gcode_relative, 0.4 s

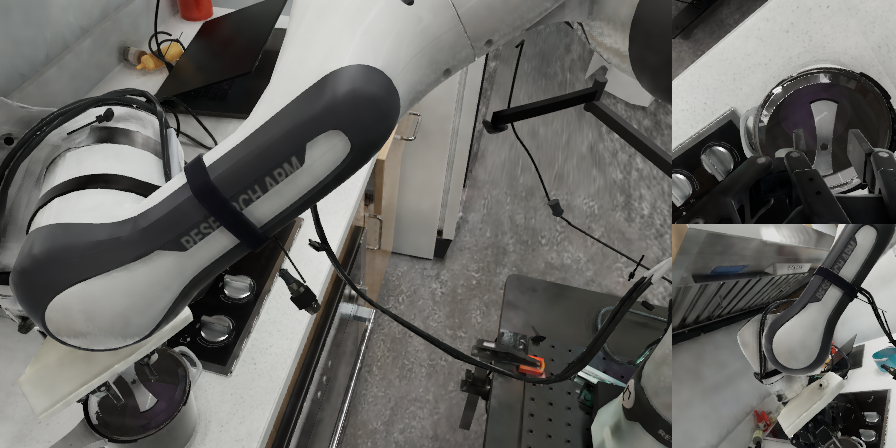R 596 184 107, -9 -7 -99, 57 81 -11, 36. Camera 296 437 665, 20 -68 -70, -96 -28 0

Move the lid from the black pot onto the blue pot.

G91 G1 X-0.6 Y0.5 Z-0.1 A0.0 B0.0 C0.0 S32.0
